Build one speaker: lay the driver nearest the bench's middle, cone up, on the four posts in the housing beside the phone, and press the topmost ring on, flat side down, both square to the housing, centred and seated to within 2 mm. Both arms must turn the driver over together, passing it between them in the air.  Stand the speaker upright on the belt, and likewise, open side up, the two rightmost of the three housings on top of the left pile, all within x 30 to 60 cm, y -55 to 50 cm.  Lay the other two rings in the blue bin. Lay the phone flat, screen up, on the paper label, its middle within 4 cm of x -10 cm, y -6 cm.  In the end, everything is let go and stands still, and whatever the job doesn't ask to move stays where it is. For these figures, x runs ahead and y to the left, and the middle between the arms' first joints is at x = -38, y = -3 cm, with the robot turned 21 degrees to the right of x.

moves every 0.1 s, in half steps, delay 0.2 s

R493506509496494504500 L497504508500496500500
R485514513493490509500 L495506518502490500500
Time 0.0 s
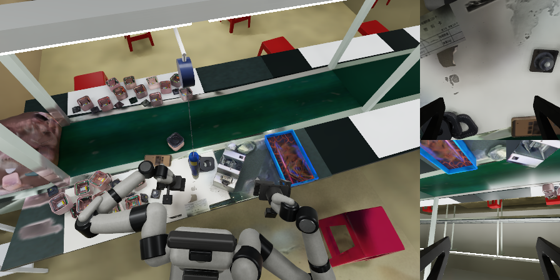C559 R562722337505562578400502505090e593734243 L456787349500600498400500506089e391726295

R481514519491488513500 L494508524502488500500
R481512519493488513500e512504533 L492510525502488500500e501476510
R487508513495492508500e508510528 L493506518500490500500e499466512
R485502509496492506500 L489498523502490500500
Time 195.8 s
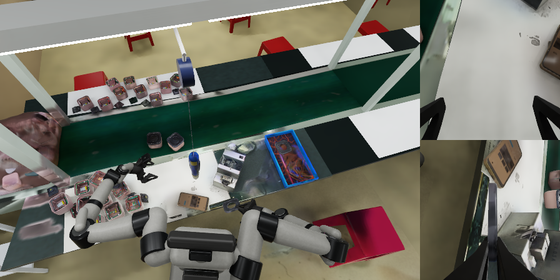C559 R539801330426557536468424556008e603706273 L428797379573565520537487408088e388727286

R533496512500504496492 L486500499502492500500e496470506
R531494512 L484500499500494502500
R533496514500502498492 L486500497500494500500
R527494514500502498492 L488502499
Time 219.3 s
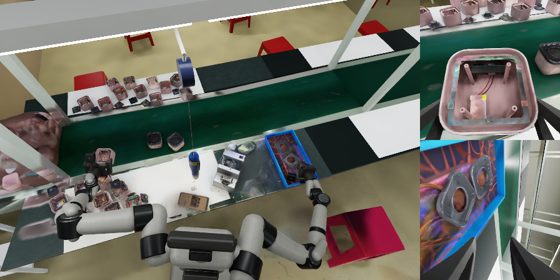C559 R628789387494542591496409542036e596747269 L362780389505541591600497495083e389700289

L505510518
L505512518
L505516520
L508516526
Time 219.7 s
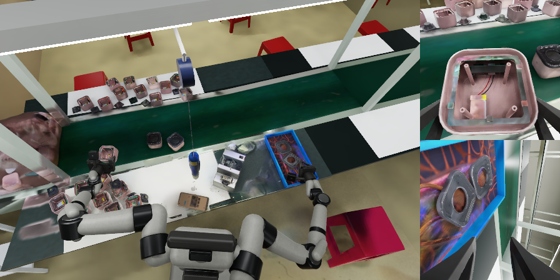C559 R628789387494542591496409542036e596747269 L364782393507541591600496494083e389705289

L510518523
L507518522500498500490
L508516524
L506514524
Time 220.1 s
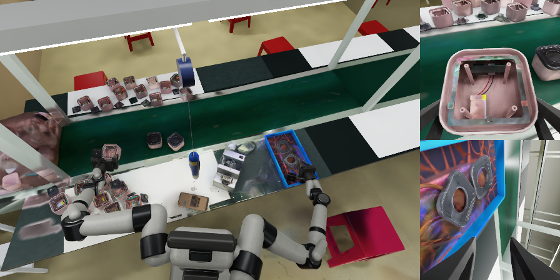C559 R628789387494542591496409542036e596747269 L367784397508541591600496493083e388711290

L503512518500498500490
L503514518
L503510522
L508508528500496500490
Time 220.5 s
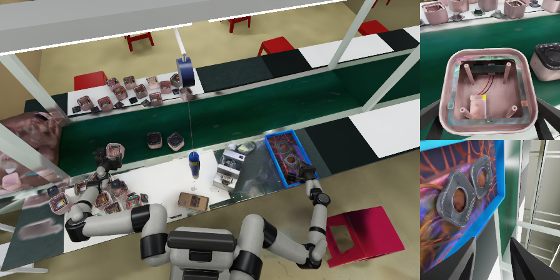C559 R628789387494542591496409542036e596747269 L370789401508542590600495493083e389717290

L508510528
L504510528
L506510526
L506512526500496500490
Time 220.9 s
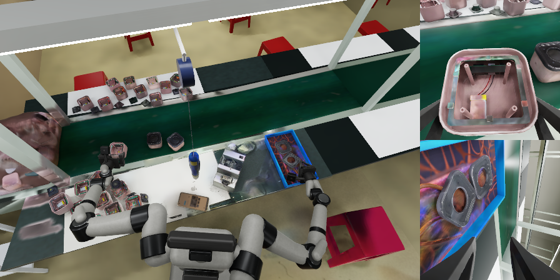C559 R628789387494542590496409542036e596747269 L372792405508543590600495494083e390723291

L503506522
L501504522500494502490
L503508522500494502490
L506510526500494502490
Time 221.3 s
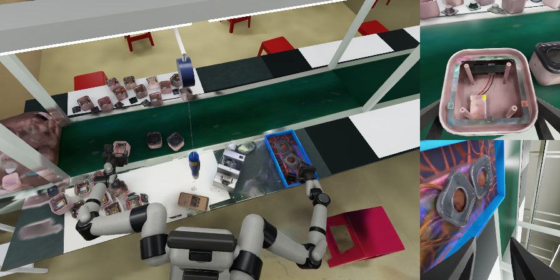C559 R628789387494542590496409542036e596747269 L375795408508544590600494494083e392728293

L508512526498494502490
L508510526
L508510524498496500490
L507516522
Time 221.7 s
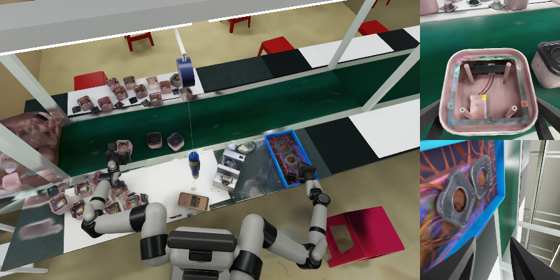C559 R628789387494542590496409542036e596747269 L377798412505545589600495496083e394732296

L505512518498496502490
L509512517498496502490
L509514519496494502490
L511516519494494502490
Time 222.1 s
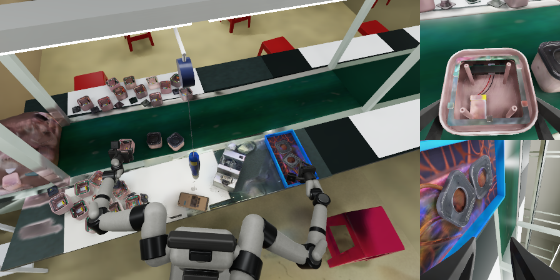C559 R628789387494542590496409542036e596747269 L379801416504547588600495498083e397736300

L515518519494496502490
L515518519496496502490
L513518519496496502490
L515520519494496502490
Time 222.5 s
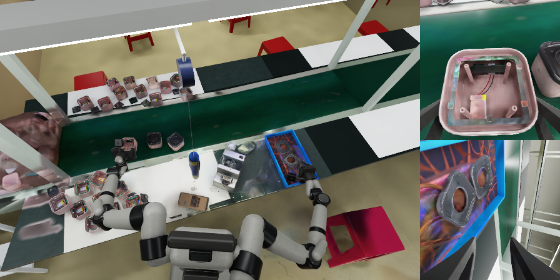C559 R628789387494542590496409542036e596747269 L382803420502550587600496500083e401738304

L511514513
L511512513498496502490
L511518513496496502490
L513522515492496503490
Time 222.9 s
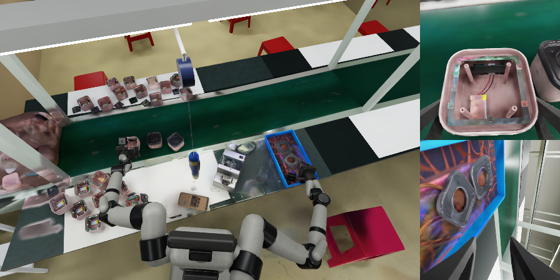C559 R628789387494542590496409542036e596747269 L385806423500552586600497501083e404740308

L519520519494496502490
L519516521496496502490
L519518517494496502490
L511524511
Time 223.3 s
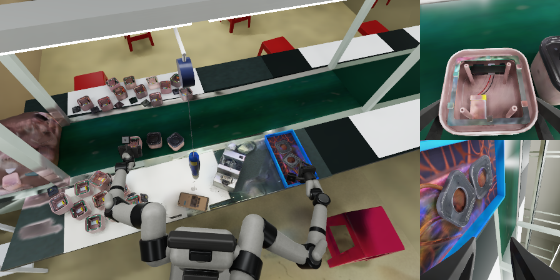C559 R628789387494542590496409542036e596747269 L387810426498555583600498503083e409741312

L505524510
L498520506
L502512506
L501504510
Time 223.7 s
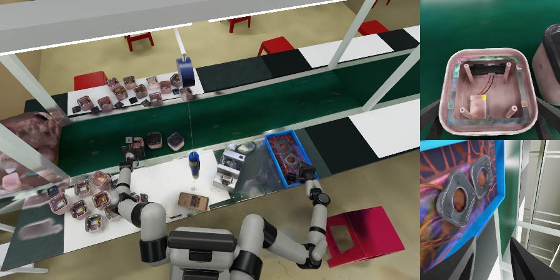C559 R628789387494542590496409542036e596747269 L389816427496559581600500505083e414742317

L498506506
L498508504
L502508502
L502508498
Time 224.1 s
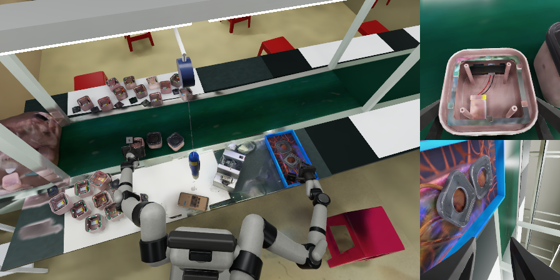C559 R628789387494542590496409542036e596747269 L389817428496557582600500505083e417743319

L500508496498500500514
L500506498498500500507
L500506496498500500506
hold
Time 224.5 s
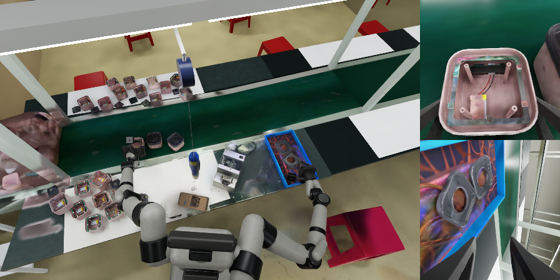C559 R628789387494542590496409542036e596747269 L389817428496558582600500505085e418743320

L498504498
hold
L500502496
L500498496
L500496496
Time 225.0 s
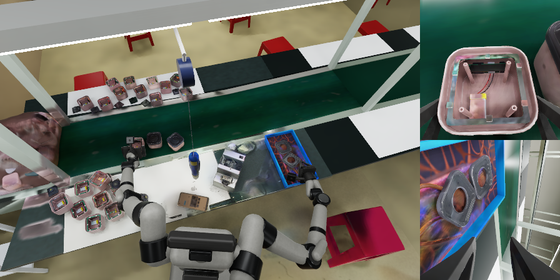C559 R628789387494542590496409542036e596747269 L389817428496558582600500505088e418743320

L497500490
L497504484
L497504484
L495500480
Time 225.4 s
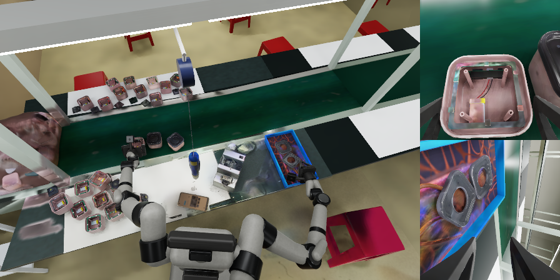C559 R628789387494542590496409542036e596747269 L390815429498556583600499504088e415742318

L497498480
L496496476
L496498472
L496496470e470502464
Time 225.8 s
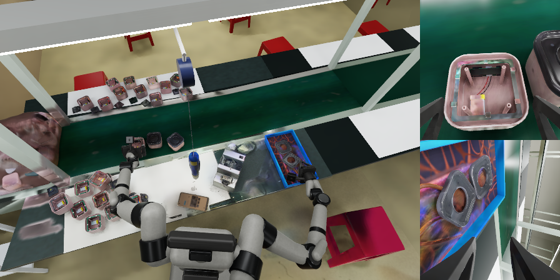C559 R628789387494542590496409542036e596747269 L391813427498556583600499504088e412742314

L496494466e469500462
L494494466
L490496473
L492492476
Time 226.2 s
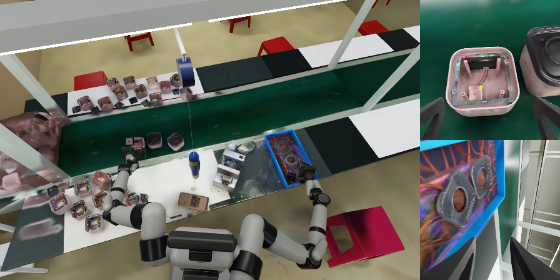C559 R628789387494542590496409542036e596747269 L392810422498556583600499503088e406742308

L500490476
L498484476
L496484476
L497494480
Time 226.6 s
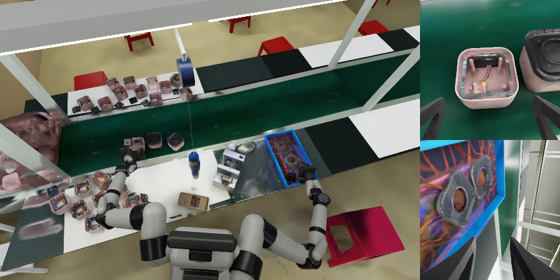C559 R628789387494542590496409542036e596747269 L391805419498556583600499504088e401739304

L497506486
L499512488
L501512490
L501510492
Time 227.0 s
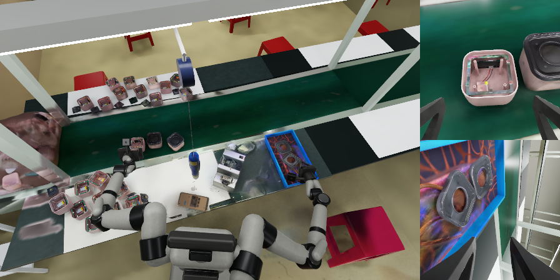C559 R628789387494542590496409542036e596747269 L390803417497556583600499504088e399736302

L500510494
L500510494
L500508494
L500506496
hold
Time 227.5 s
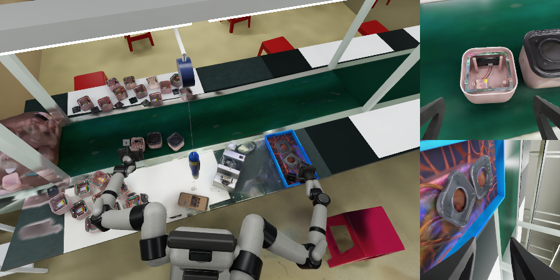C559 R628789387494542590496409542036e596747269 L391804417497557582600500504088e399736302

hold
hold
L500498500e500502498
L498494502502504498500e498506494
L496488504506510496500e497512488
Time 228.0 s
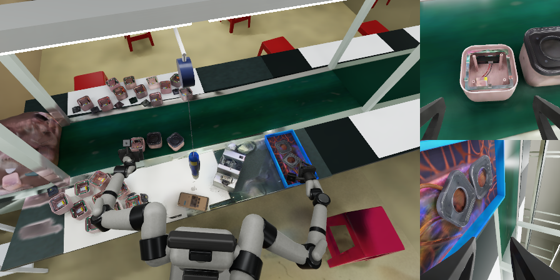C559 R628789387494542590496409542036e596747269 L391805416497557582600500504088e399737302

L491476509508516493500e495514482
L488474503508520493500e495516478
L482474493506522494500e492520472
L477474484506524494500e492522466
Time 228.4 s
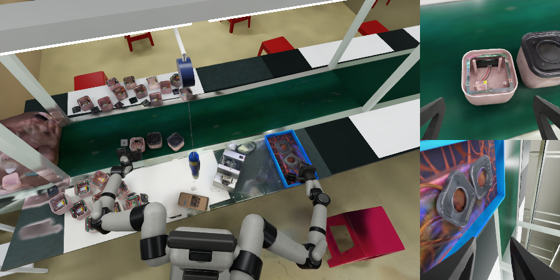C559 R628789387494542590496409542036e596747269 L389802417504554584600496497088e398739299

L470472472504524494500e491522462
L465470460502526498500e491520458
L463470450500526500500e493518456
L462470442498524500500e495516456
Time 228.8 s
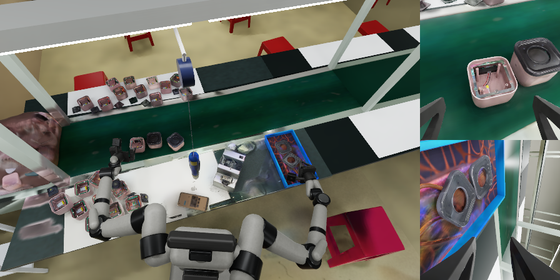C559 R628789387494542590496409542036e596747269 L384795414520550584598492481088e397743293

L464472436494524502500e495514456
L467472432494522504500e497512456
L469472432494518504500e497508458
L476476435492516503500e498506464
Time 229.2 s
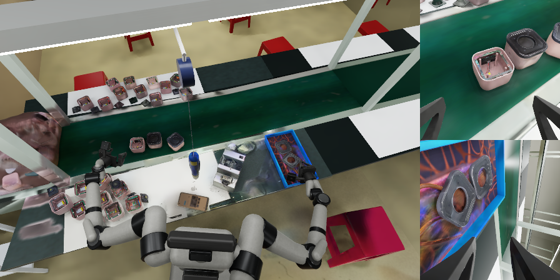C559 R628789387494542590496409542036e596747269 L375788403533551579593493465088e396746284

L480482443490514503500e498504472
L487484459494510502500e499502478
L492488476498506502500e499500486
L499496488e500500494
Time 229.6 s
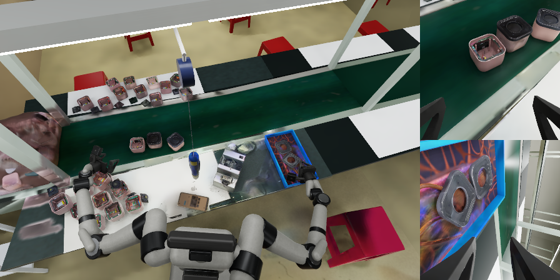C559 R628789387494542590496409542036e596747269 L370782391540556573590493456088e395747277

L500496496
L500492500
L500490500
L500490500
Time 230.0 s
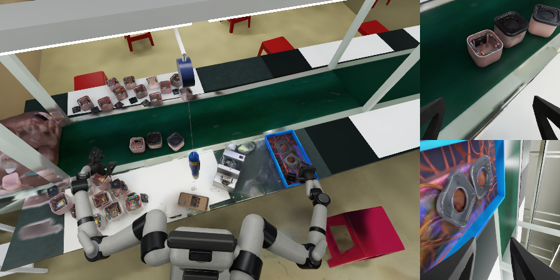C559 R628789387494542590496409542036e596747269 L370783389541557572589493455088e395747276

L500492500
L500496500
hold
L468510470502500504500e505510486
L404542388503496510500e522536446
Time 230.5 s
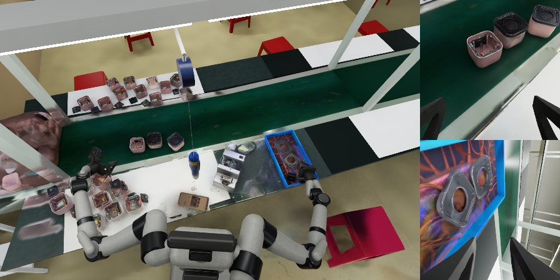C559 R628789387494542590496409542036e596747269 L370782389541556572589493455088e395748275

L354582299495492516500e538554413
L405590342488490507500e532540436
L456574383488494501500e523526454
L491518456e509508481
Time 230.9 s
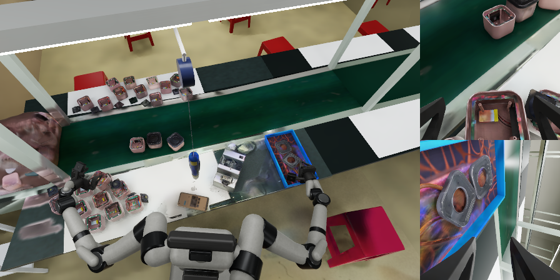C559 R628789387494542590496409542036e596747269 L350788366533560573590502457088e398752267

L483494481
L502506498
L502506500
L502504502
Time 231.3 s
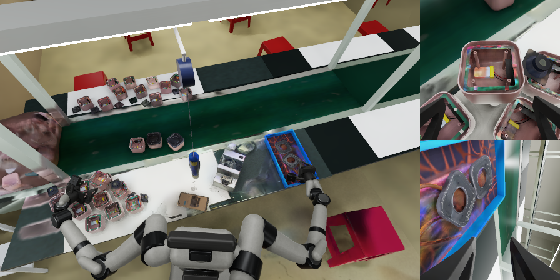C559 R628789387494542590496409542036e596747269 L347793356532563571591501458088e401755262

L502504502
hold
hold
hold
hold
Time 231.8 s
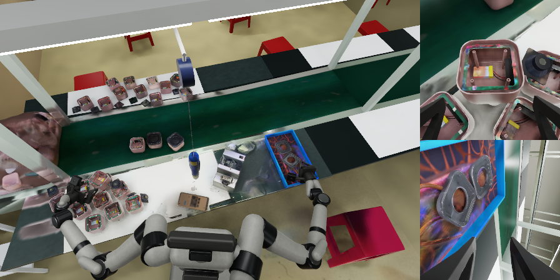C559 R628789387494542590496409542036e596747269 L347794356532563571591501458088e401755262

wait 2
L502504502
L502506506
L505506508
L503504508
L501502510
L501504510
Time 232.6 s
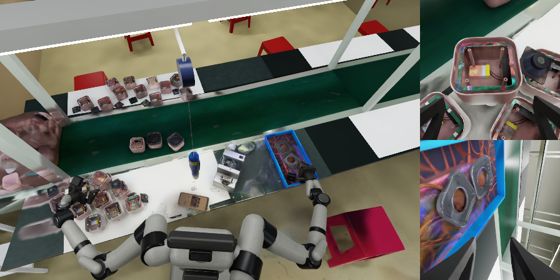C559 R628789387494542590496409542036e596747269 L348796356534563570590500457088e401755262

L501504510
L501502510502498500500
L501502510
L499504510
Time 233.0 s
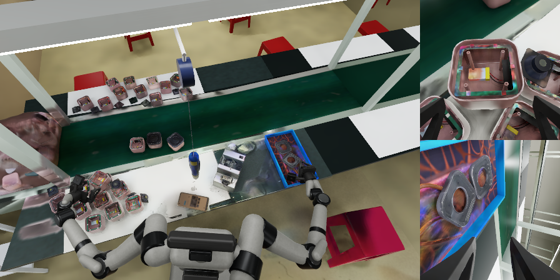C559 R628789387494542590496409542036e596747269 L349797358534563570590499457088e401755263

L498502506
L498500504
L498496502
L498496502
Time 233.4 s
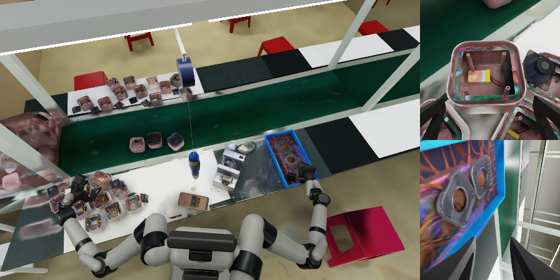C559 R628789387494542590496409542036e596747269 L349798359534563570590499457088e401755264

L498496502
L498496502
L498498502
hold
L501504510502498502500
L503512520
L507512518
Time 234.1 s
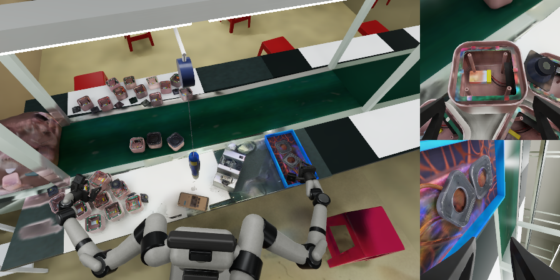C559 R628789387494542590496409542036e596747269 L348798359532562571591501458088e401755264

L507510512
L503512508
L505514512
L505514510
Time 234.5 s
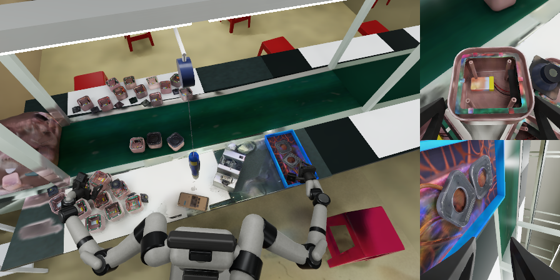C559 R628789387494542590496409542036e596747269 L350799362532562571591501458088e401756266

L500506506
L500504502
L500504498500500500484
L500506498500500500484
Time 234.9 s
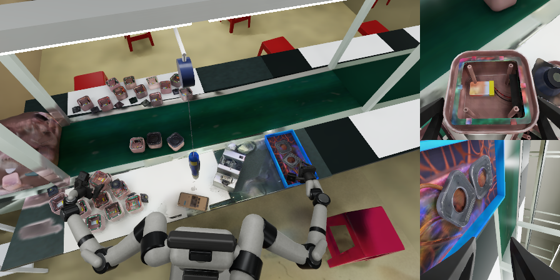C559 R628789387494542590496409542036e596747269 L350800364532562571591501458088e401756267

L500506498500500500490
L500506498500498500491
L502506498500498500491
L498492498
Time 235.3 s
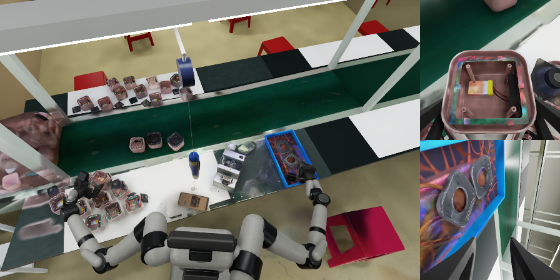C559 R628789387494542590496409542036e596747269 L350800364532562572591502458083e401756267

L492480501
L492474503
L490466503
L492460503
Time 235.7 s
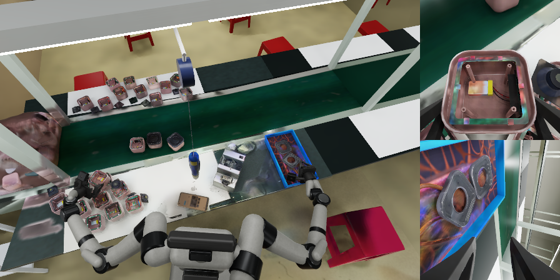C559 R628789387494542590496409542036e596747269 L350800364531562572591502459083e401756267

L496458504
L498458502
L500458502
L500458502
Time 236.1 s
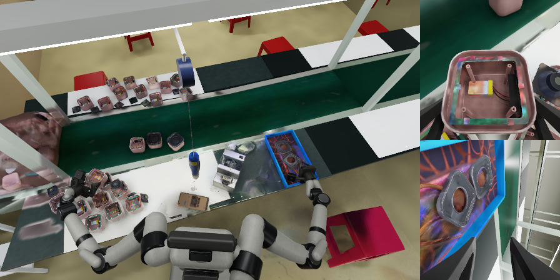C559 R628789387494542590496409542036e596747269 L348795364530562572591502460083e400755267

L502468504
L502480502
L504488502
L502488502
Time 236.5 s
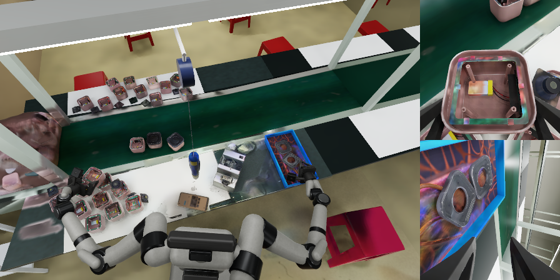C559 R628789387494542590496409542036e596747269 L347790365530562572591503460083e400754266

L502488502
L502488502
L502490502
L502494502
hold
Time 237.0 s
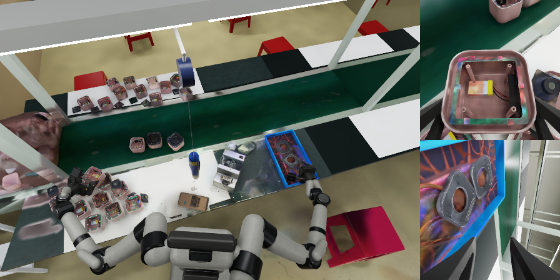C559 R628789387494542590496409542036e596747269 L348789365531562572591503459083e399753266

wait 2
L499502512502496500490
L500504524504492498490
L502506532506490498490
L502506536506490498490
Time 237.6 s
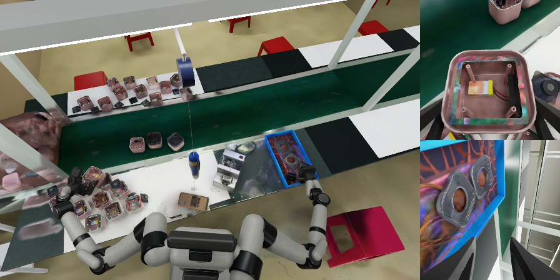C559 R628789387494542590496409542036e596747269 L348789365530562573592502460083e399753267

L500506534506490500490
L502506534506490500490
L500506534506490498490
L502506526504494498490
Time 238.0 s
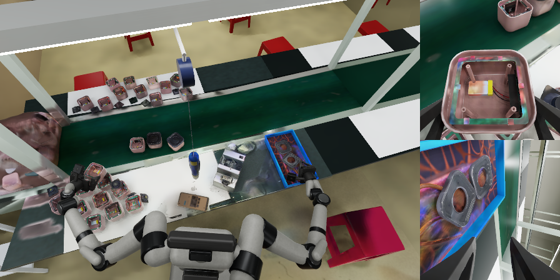C559 R628789387494542590496409542036e596747269 L348790371526559577594503466083e400754270

L502504526504492498490
L498508528504488500490
L504510534504488498490
L504510534504490498490
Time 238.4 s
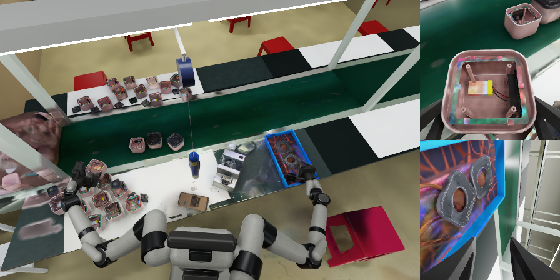C559 R628789387494542590496409542036e596747269 L348790376523557579596503471083e400755272

L502506534506490500490
L500504534506488500490
L500508532504488498490
L502510524502492498490
